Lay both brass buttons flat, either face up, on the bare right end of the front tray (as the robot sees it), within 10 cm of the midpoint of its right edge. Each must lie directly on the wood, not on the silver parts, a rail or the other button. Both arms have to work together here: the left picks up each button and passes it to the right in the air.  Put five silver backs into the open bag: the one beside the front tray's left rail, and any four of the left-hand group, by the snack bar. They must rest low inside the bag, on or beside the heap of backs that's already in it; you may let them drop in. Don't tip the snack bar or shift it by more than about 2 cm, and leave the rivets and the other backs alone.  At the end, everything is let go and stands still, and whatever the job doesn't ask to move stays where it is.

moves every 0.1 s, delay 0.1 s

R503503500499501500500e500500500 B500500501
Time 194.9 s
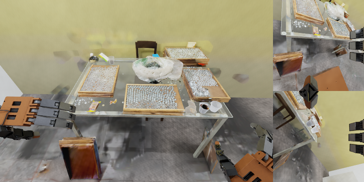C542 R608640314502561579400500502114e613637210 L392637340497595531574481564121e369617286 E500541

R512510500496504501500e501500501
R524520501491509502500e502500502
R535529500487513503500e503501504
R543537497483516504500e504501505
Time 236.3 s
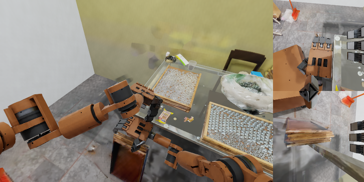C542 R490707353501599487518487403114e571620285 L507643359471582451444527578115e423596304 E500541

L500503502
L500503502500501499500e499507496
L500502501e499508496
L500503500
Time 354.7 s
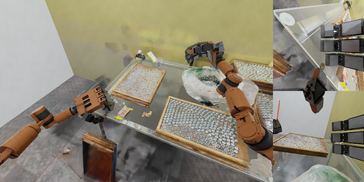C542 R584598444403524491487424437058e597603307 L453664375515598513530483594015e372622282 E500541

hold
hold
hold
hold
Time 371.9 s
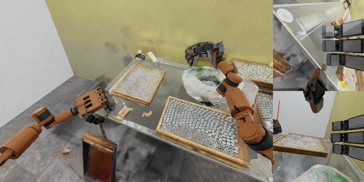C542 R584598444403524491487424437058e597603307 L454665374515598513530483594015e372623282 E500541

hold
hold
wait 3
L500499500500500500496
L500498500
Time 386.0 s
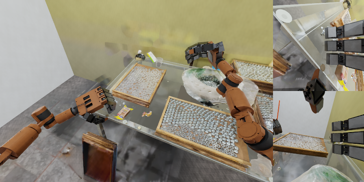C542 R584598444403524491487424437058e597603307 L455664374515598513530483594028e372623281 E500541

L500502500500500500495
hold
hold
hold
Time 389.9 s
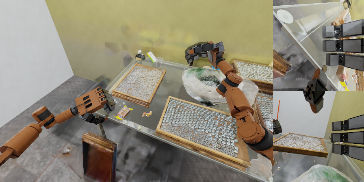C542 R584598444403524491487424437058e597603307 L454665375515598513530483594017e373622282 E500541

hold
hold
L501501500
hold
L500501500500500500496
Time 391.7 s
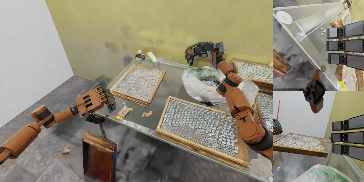C542 R584598444403524491487424437058e597603307 L454664374514598513530484594035e371622281 E500541

L500502500
L500501500
L500501500
L500501500500500500494
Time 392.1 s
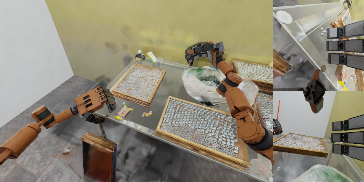C542 R584598444403524491487424437058e597603307 L454664374514598513530484594035e371622281 E500541

L500500500500500500494
L500500500
hold
hold
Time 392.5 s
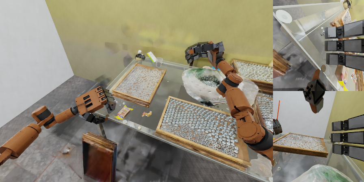C542 R584598444403524491487424437058e597603307 L454664374515598513530483594028e372623281 E500541

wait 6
L501497500
L501495500
L501497500
hold
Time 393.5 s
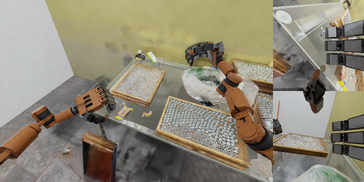C542 R584598444403524491487424437058e597603307 L454663374514598513530484594028e371622281 E500541

L501500500
L501501500
L500502500
L500502500
L500502500
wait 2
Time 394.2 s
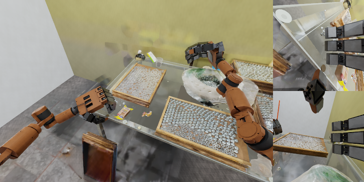C542 R584598444403524491487424437058e597603307 L455664374515598513530484594028e372623281 E500541

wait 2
L501498500
L501496499
L501499499
L500502500
L500502500
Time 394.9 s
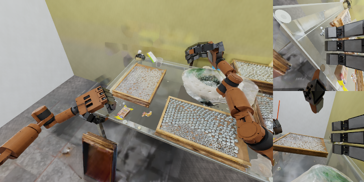C542 R584598444403524491487424437058e597603307 L455664374514598513530484594028e371623281 E500541

hold
hold
hold
L500500500500500500495
L500500500500500500495
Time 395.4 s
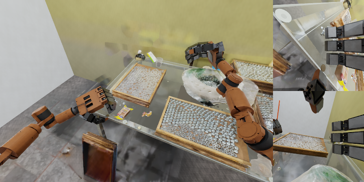C542 R584598444403524491487424437058e597603307 L455664374514598513530484594025e372623281 E500541

hold
hold
hold
hold
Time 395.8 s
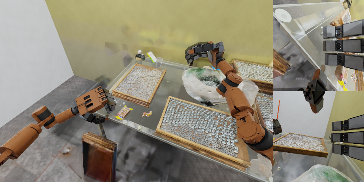C542 R584598444403524491487424437058e597603307 L455664374514598513530484594022e372623281 E500541

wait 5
L500500500500500500495
L500500500500500500495
hold
hold
hold
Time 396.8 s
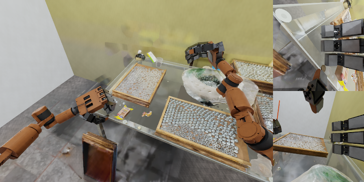C542 R584598444403524491487424437058e597603307 L455664374514598513530484594016e372623281 E500541

hold
hold
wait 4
L500499500500500500510
L500498500500500500510
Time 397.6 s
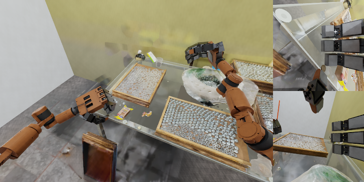C542 R584598444403524491487424437058e597603307 L455664374514598513530484594020e372623281 E500541

L500495499500500500509
L499492498500500500509
L499494498506498498500
L499497499511496495500
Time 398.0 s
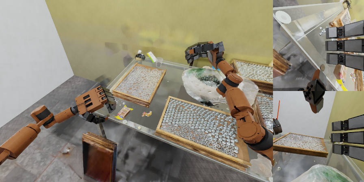C542 R584598444403524491487424437058e597603307 L454662374514598515529482594033e371623280 E500541

L501500496512495494500
L501500497512495494500
L500501497510497495500
L500501498508498496500
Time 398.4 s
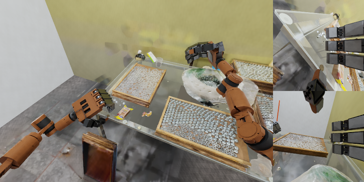C542 R584598444403524491487424437058e597603307 L455662373519592533521463590033e374628275 E500541

L501502499507497497500
L501502498506498497500
L500502499503499498500
L500501500
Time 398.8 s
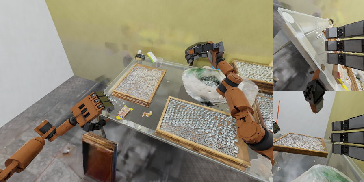C542 R584598444403524491487424437058e597603307 L455663373522588542517454587033e379630274 E500541

hold
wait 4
L501501500
L502501500
L502501500
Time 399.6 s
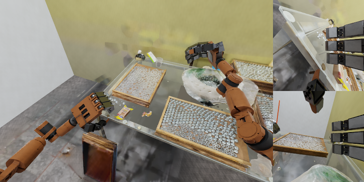C542 R584598444403524491487424437058e597603307 L455663373522588543516453587033e379630275 E500541

L501502500
L500502500
L500502500
hold
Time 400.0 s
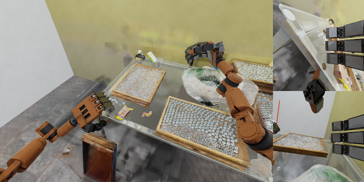C542 R584598444403524491487424437058e597603307 L455664373522588543516453587033e380630275 E500541

hold
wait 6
L500499499503500499500
L500498499507499498500
L500499499508499497500
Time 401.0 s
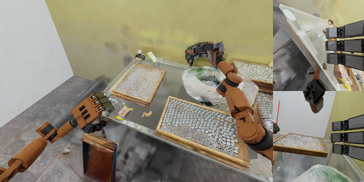C542 R584598444403524491487424437058e597603307 L455664373523586546515450585033e382630276 E500541

L500500499508499496500
L501499499505500498500
L501498500
L500500500500500500496e506502499
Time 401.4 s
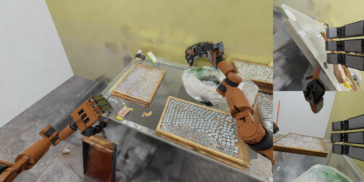C542 R584598444403524491487424437058e597603307 L455665372525581553512443581033e387629280 E500541

Le506503498
hold
hold
hold
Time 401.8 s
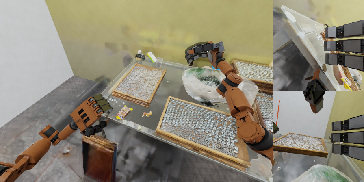C542 R584598444403524491487424437058e597603307 L455665373525581554512442581028e387629280 E500541

hold
hold
hold
hold
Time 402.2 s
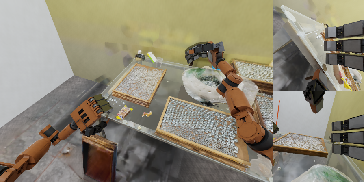C542 R584598444403524491487424437058e597603307 L455665373525581554512443581028e387629280 E500541

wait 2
L500498501
L499497502
L499498501
hold
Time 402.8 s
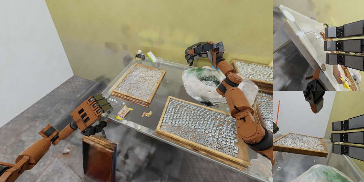C542 R584598444403524491487424437058e597603307 L455664373525581553513442581028e387630280 E500541

L500500500500500500496
hold
hold
hold
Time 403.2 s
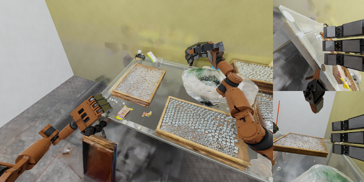C542 R584598444403524491487424437058e597603307 L455664373525581554513442581023e387630279 E500541

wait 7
L500499499
L499499499
L499500499
hold
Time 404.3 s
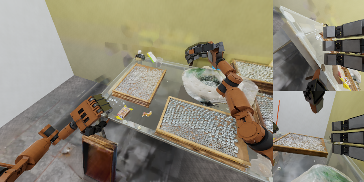C542 R584598444403524491487424437058e597603307 L455664373525581554513442581023e387630279 E500541

Le504502498
Le504502498
hold
hold
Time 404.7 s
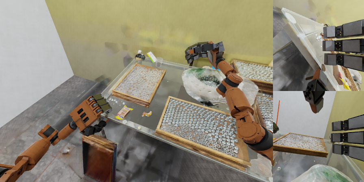C542 R584598444403524491487424437058e597603307 L454664373525581554512443581023e388630279 E500541

hold
hold
hold
hold
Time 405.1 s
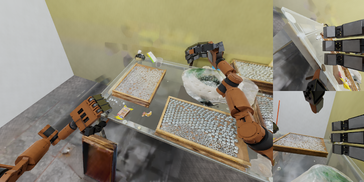C542 R584598444403524491487424437058e597603307 L454664373525581553512443581023e388630278 E500541

L500500499
L499500498
hold
hold
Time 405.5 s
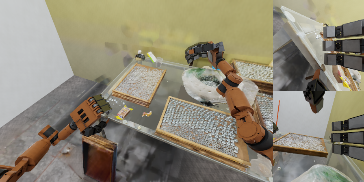C542 R584598444403524491487424437058e597603307 L455664372525581553513442581023e388631278 E500541

hold
hold
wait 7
L500500500500500500507
L500499500500500500507
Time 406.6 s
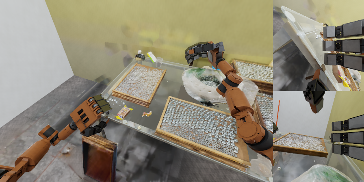C542 R584598444403524491487424437058e597603307 L455664372525581553513442581026e388631278 E500541

hold
hold
hold
hold
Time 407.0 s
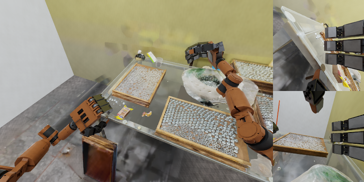C542 R584598444403524491487424437058e597603307 L455664372525581553513442581028e388631277 E500541

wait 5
L500500500500500500505
L500500500500500500505
hold
hold
hold
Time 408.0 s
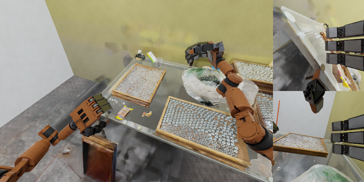C542 R584598444403524491487424437058e597603307 L454664372525581553513442581033e387631277 E500541

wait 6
L500500500500500500496
hold
hold
hold
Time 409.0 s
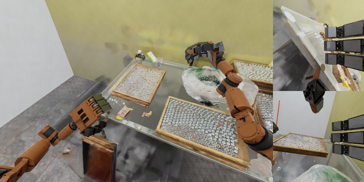C542 R584598444403524491487424437058e597603307 L455664372525581553513442581028e388631277 E500541

hold
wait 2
L500500501501500499500
L500500501503500499500
L501500501504500499500
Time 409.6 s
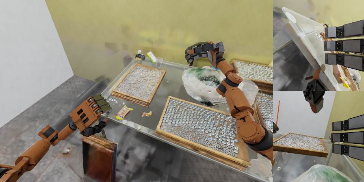C542 R584598444403524491487424437058e597603307 L454664372525580554512442580027e388630279 E500541

L501500500503500498500
hold
Le506495508
Le505497505
